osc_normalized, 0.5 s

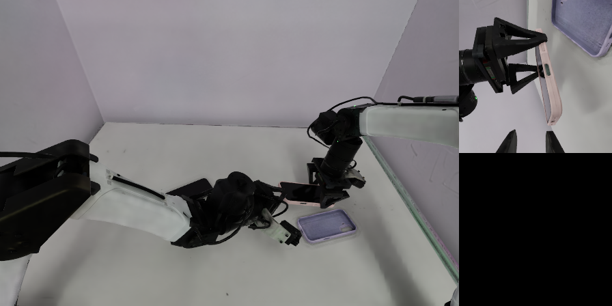R 342 -243 74, -5 13 -99, 99 12 -4, 75. L 286 -117 131, 58 -76 -30, -7 32 -94, 26. Camera -91 4 594, 76 0 -66, 2 -100 1

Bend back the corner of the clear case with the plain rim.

[0.003, 0.000, -0.002, 0.000, 0.000, 0.000, 0.26, 0.000, 0.004, -0.003, 0.011, -0.001, -0.001, 0.45]
